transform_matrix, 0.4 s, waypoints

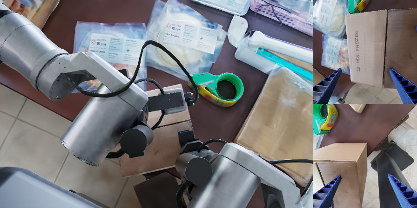R 238 -142 214, 11 9 -99, -78 -61 -14, 103. L 297 12 232, 24 -3 -97, -78 -61 -17, 103. Camera 192 -89 1004, 18 9 -98, 44 -90 0
right matrix: 0.618 -0.778 0.113 0.238 -0.786 -0.612 0.087 -0.142 0.002 -0.143 -0.990 0.214; gripper: 0.103
left matrix: 0.584 -0.777 0.235 0.297 -0.795 -0.606 -0.030 0.012 0.166 -0.169 -0.971 0.232; gripper: 0.103

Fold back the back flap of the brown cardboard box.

right matrix: 0.619 -0.778 0.113 0.234 -0.786 -0.613 0.085 -0.146 0.003 -0.141 -0.990 0.204
left matrix: 0.589 -0.772 0.237 0.298 -0.790 -0.612 -0.030 0.013 0.168 -0.170 -0.971 0.226
